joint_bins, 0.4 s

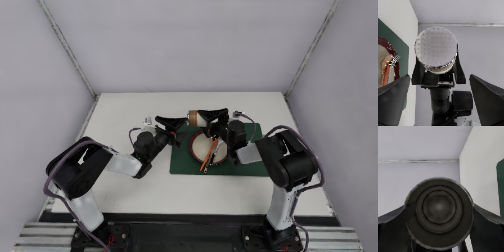R joints 22 108 43 64 -11 90, 433 -65 164, 85 53 -2, -2 -1 -100, 72. L joints -35 104 37 67 -3 -90, 381 11 170, 85 -53 -1, 1 0 100, 86. Camera -114 -34 796, 62 3 -78, 2 -100 -2

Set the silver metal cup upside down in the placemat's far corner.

128 128 128 128 128 128 152 132 145 148 125 132 128 255
